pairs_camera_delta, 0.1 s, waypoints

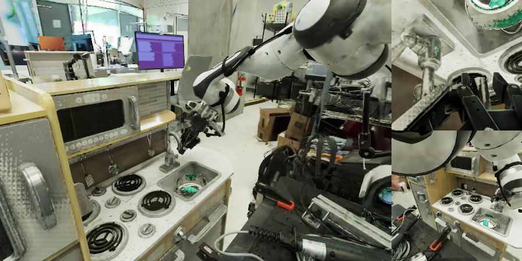R -63 83 865, -56 82 10, 30 32 -90, 31. Camera 529, 3 -93 -37

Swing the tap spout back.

position x=-4 y=+2 z=+7 rotation rx=+0.6 ry=+0.3 rz=+0.9 grip=+1
